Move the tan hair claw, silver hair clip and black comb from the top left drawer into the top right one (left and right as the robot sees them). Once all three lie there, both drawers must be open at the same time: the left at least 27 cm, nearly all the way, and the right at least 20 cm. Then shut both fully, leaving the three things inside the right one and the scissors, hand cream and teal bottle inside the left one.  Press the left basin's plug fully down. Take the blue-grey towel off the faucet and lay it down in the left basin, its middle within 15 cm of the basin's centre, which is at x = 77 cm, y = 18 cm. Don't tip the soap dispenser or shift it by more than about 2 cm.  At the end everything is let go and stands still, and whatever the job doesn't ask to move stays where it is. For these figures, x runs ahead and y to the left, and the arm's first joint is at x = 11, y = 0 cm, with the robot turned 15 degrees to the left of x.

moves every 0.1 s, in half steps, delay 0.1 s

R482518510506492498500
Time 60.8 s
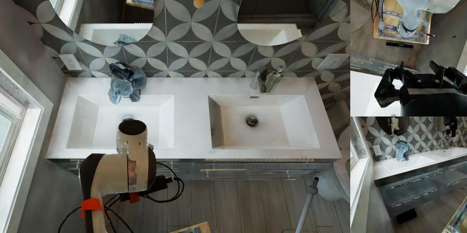C563 R462714280489594468408479467083e487643184

R467536519512484497500
R448554526517474495492
R438566529519468494492
R442566527518468492494
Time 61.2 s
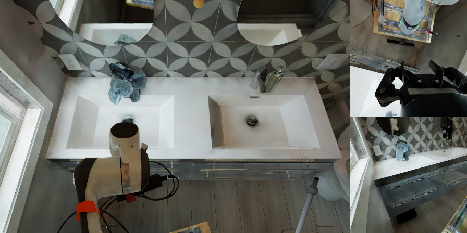C563 R455720283493596475411483458075e488643185

R443566529520468491495
R446566532521468493495
R451562532521468493495
R449564533522466491495
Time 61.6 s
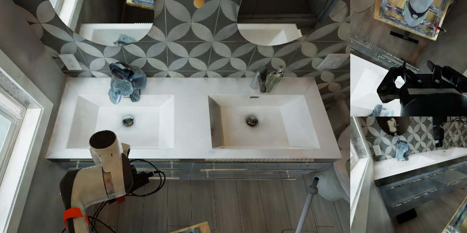C563 R446730288499599484418490444069e488642188

R448566535522466491495
R449564533520468491500
R447564534520466491495
R446566536520466491495
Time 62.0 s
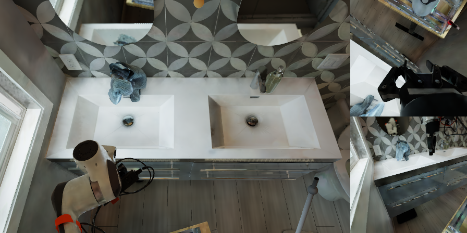C563 R437739292504600495427499432063e486640192

R448562535520468491500
R445566534520466491496
R443566535520466491500
R447564534520468491500
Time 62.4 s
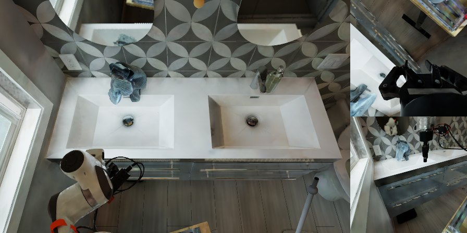C563 R428748297507600507438510422055e483637199

R445566534519468490495
R441568536520468491495
R441564534518470492500
R439568535518470492495
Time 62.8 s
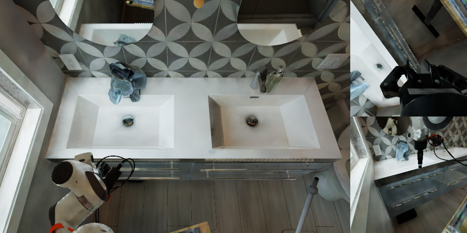C563 R420757302508598519452521415050e476635207

R440568537520472491495
R442566538520474491500
R438568539519474494495
R433568542519474494495
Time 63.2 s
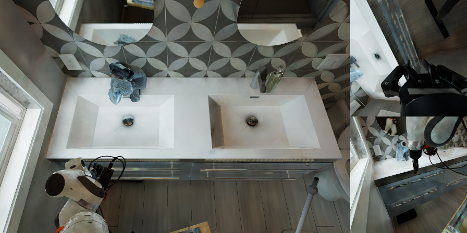C563 R411767306509595532467533411043e469635218

R433566542517474495500
R429568541516474497495
R425568543516474497495
R427564542514476498500
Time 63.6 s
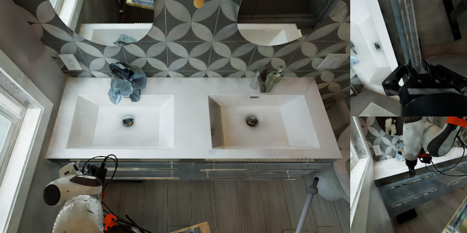C563 R404776310507590543483543412034e462636231

R441550534511484500500
R448542531509486501495
R456534530511488500495
R460530528510488498500
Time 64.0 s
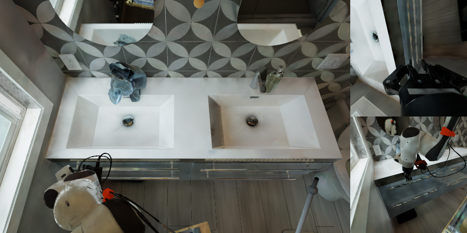C563 R397783313503588547491547412029e458640243

R465526524510490498500
R468522522510492498500
R471518519510494498500
R476516519508494499500
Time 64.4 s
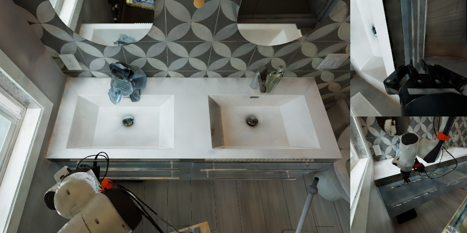C563 R393786315501586550496550414029e455642249

R477514518508494499500
R479514518508496499500
R481512517508496499500
R484508513506498499500
